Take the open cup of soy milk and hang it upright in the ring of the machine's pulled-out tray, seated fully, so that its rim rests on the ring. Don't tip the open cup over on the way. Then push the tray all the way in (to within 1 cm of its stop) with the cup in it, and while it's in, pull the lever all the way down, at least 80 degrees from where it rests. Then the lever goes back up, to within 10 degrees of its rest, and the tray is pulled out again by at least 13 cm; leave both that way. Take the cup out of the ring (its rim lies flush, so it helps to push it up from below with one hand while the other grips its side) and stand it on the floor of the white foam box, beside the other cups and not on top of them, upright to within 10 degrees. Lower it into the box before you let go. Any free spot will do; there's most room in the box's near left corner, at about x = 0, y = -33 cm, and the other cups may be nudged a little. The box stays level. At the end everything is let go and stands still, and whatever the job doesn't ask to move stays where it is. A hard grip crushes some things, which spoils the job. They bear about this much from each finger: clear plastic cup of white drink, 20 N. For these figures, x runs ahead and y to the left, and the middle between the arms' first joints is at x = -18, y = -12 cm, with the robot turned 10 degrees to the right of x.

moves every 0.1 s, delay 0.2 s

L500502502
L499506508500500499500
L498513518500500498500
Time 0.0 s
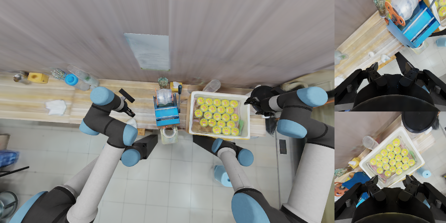C582 R634668278500600502574501433085 L434673275500600496576498435085

L496523529500499496500
L492535541500499494500
L486547551500499493500
L478560560501499491500
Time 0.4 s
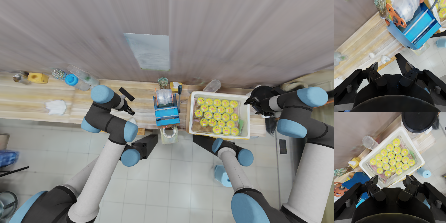C582 R634668278500600502574501433085 L434675279502600497576497435085

L467572565501499490500
L456584567503499489500
L443595565504499488500
L452577548504499491500
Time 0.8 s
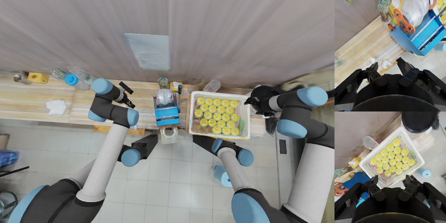C582 R634668278500600502574501433085 L431685291508600498576493436085

L442584542505499491500
L433592535506499491500
L420605529508499490500
L434586519507499492500
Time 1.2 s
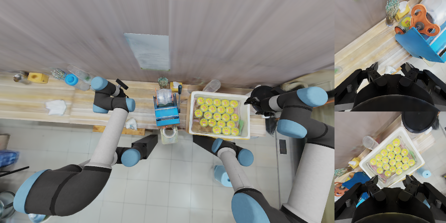C582 R634668278500600502574501433085 L418707307517598502576488436085

L427592509508499493500
L422597498509498493500
L438578495507499495500
L432585485509499495500
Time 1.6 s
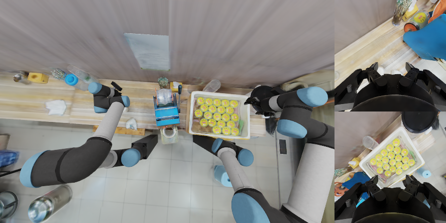C582 R634668278500600502574501433085 L400728314524597509576487436085

L430589475510499495500
L427596464512498495500
L443577468510499496500
L446576461510498497500
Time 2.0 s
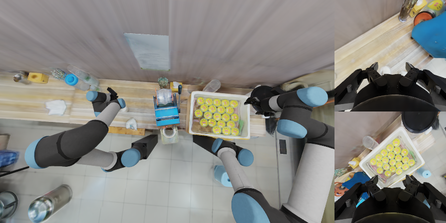C582 R634668278500600502574501433085 L384749312528594517576489436085

L451572455510498498500
L454571450511498499500
L459568448511498499500
L466560450510499500500
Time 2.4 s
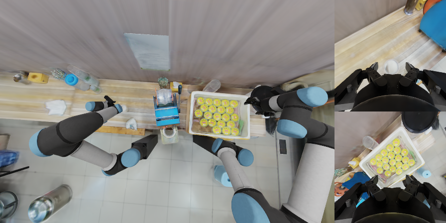C582 R634668278500600502574501433085 L369767304530592526576493436085

L475549456508499500500
L483536466505499500500
L491523476503500500500
L496514485
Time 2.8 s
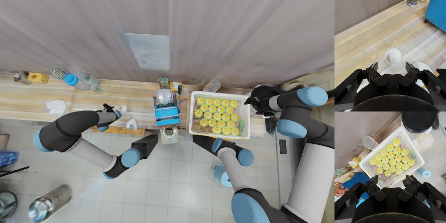C582 R634668278500600502574501433085 L360781293530589535577499437085

L499508490
L501505494
L501504495
L502503496
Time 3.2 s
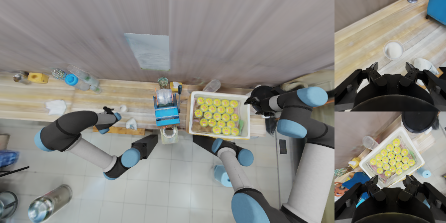C582 R634668278500600502574501433085 L358785289529588537577501437085

L502502496
L501502497
L501501498
hold
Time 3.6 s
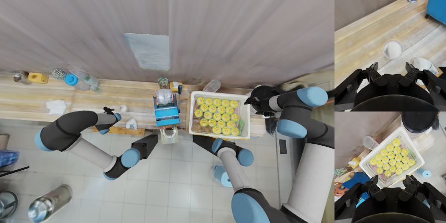C582 R634668278500600502574501433085 L358786288530588536577500436085

hold
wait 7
L502504503506500495500
L504509505511500491500
L505514506517500486500
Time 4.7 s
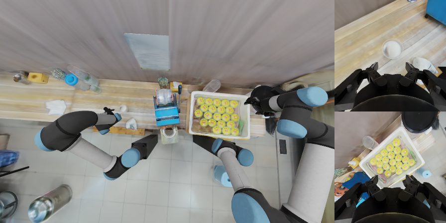C582 R634668278500600502574501433085 L359786288530588536577500436085

L506518507520500483500
L507520507522500482500
L507520507523499481500
L507520506523499481500
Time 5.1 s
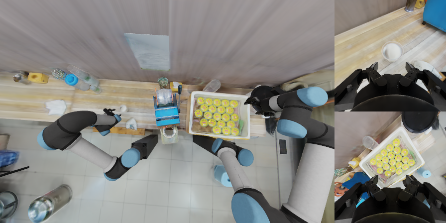C582 R634668278500600502574501433085 L360789289537582544577500436085

L507520506524499481500
L508520506523500481500
L508520507523500482500
L507516505518500486500
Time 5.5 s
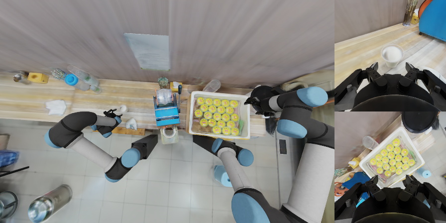C582 R634668278500600502574501433085 L362793291548565559577499437085

L508513508514500489500
L510511510509500493500
L512509513507500495500
L514509516505500496500
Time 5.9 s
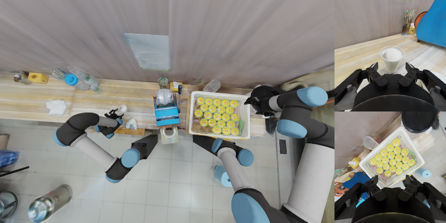C582 R634668278500600502574501433085 L364798293556546569577500437085

L515508517504500496500
L515508517504500497500
L513506515503500497500
L512505513
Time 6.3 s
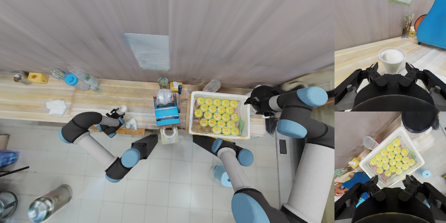C582 R634668278500600502574501433085 L367800296558540571578500437085

L509504510
L507503507
L505502505
L503502503
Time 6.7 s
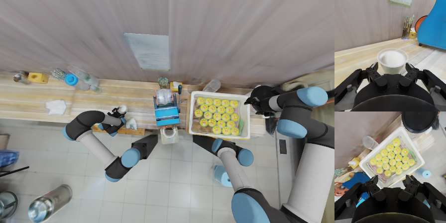C582 R634668278500600502574501433085 L369801300558537572578500437085

L502501501500500500490
L502501501500500500490
L502501500500500500490
hold
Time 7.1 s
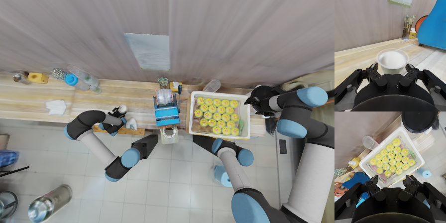C582 R634668278500600502574501433085 L370801300558537572578500437085

hold
hold
hold
hold
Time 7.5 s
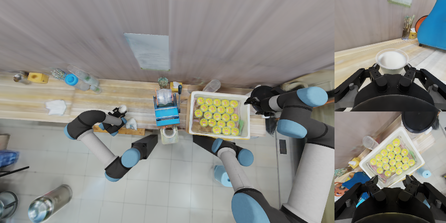C582 R634668278500600502574501433085 L370801300559537572578500437075

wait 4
L499494500
L499488500
L499482500
L499477501
L497475503500498500500
L495474505500496500500
L493474507500494500500
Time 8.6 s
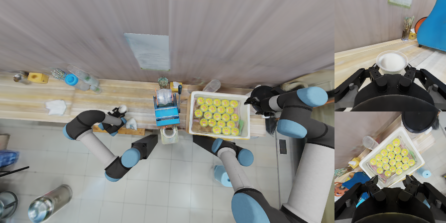C582 R634668278500600502574501433085 L370799300559537572578499437075

L492473508500493501500
L491473509500492501500
L491473509501492501500
L491473509501492500500
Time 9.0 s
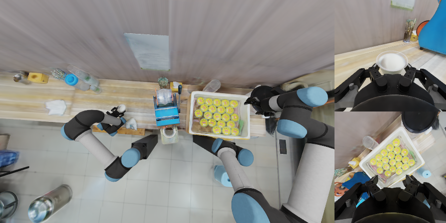C582 R634668278500600502574501433085 L369793301556538574580499440075

L492475509501492500500
L492475509501492500500
L492475509501492500500
L492474509501492501500
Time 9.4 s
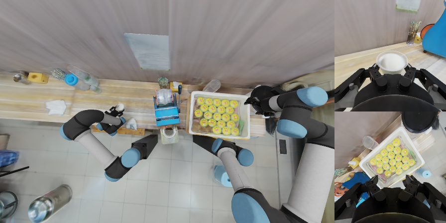C582 R634668278500600502574501433085 L367788303550538578584499446075

L491473509501492501500
L491473509501491501500
L491473509500491500500
L491473509500491500500
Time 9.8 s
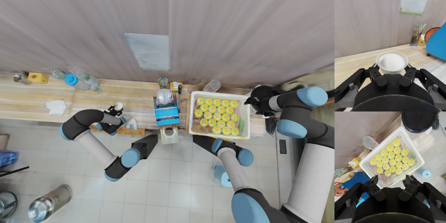C582 R634668278500600502574501433085 L365783305545538581588499452075

L492474508500492500500
L492474508501492500500
L492474509501492500500
L492474509501492500500
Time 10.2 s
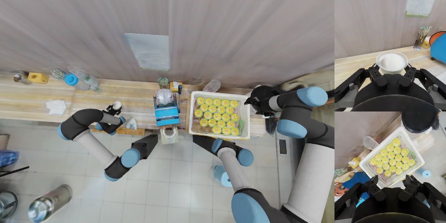C582 R634668278500600502574501433085 L363778307539538584591499458075

L492473509501492501500
L492473509501492501500
L492473509501491501500
L491473509501491500500
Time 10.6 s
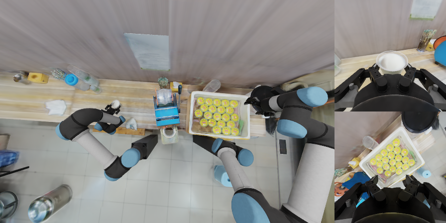C582 R634668278500600502574501433085 L361773309534538586593499464075

L492475508501492500500
L492474508501492500500
L492474508501492500500
L492474509500492500500
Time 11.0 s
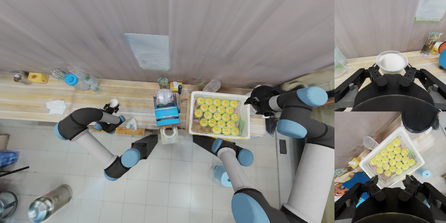C582 R634668278500600502574501433085 L359768311527538589596499471075

L492473509500492501500
L492473509500492501500
L492473509501491501500
L492473508501491500500
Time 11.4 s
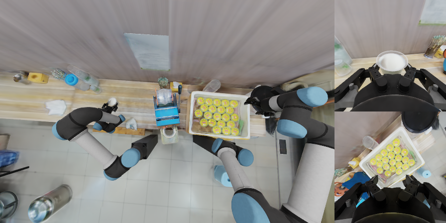C582 R634668278500600502574501433085 L357763313521538590598499478075

L492474508501492500500
L492474508501492500500
L492474508501492500500
L492473508501492501500
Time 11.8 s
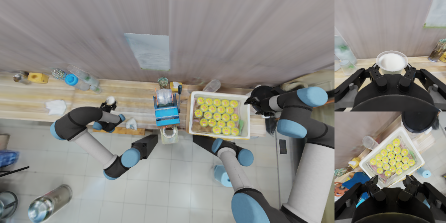C582 R634668278500600502574501433085 L355758314515538591599499484075

L492473508501492501500
L492473508501492501500
L492473508501491500500
L492472508501491500500
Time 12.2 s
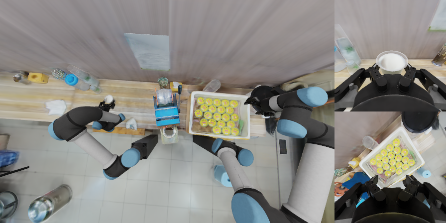C582 R634668278500600502574501433085 L353752316508538592600500492075

L493474508501492500500
L493474508501492500500
L493474508501492500500
L493473508501492500500
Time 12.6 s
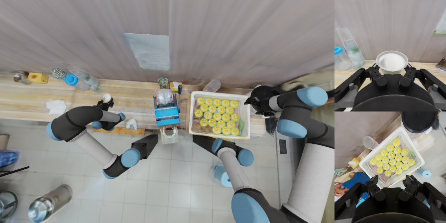C582 R634668278500600502574501433085 L351747318501538592600499499075

L493473508501491500500
L493473507500491500500
L493473507500491501500
L493472507500491501500
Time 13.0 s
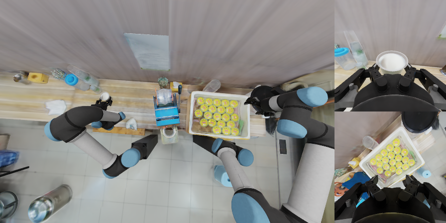C582 R634668278500600502574501433085 L350742320496538592600499505075

L494476506501492501500
L496475506501492500500
L497475505501491500500
L499474505501491500500
